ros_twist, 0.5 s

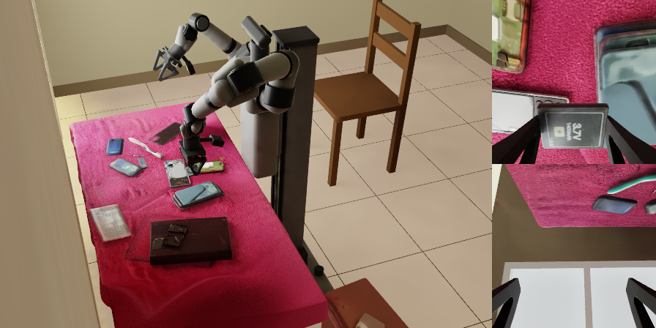R 300 -381 224, 71 0 -71, 0 100 1, 89. L 288 59 75, -1 1 -100, -6 100 1, 53. Base. Camera 678 1724 1330, -27 -76 -59, -94 33 0

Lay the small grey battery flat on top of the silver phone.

right_twist: {linear: {x: 0.000, y: 0.000, z: 0.000}, angular: {x: 0.00, y: 0.00, z: 0.00}}
right_gripper: {position: 0.089}
left_twist: {linear: {x: -0.002, y: 0.127, z: -0.006}, angular: {x: -0.01, y: -0.01, z: 0.21}}
left_gripper: {position: 0.012}
cmd_vel: {linear: {x: 0.000, y: 0.000}, angular: {z: 0.000}}
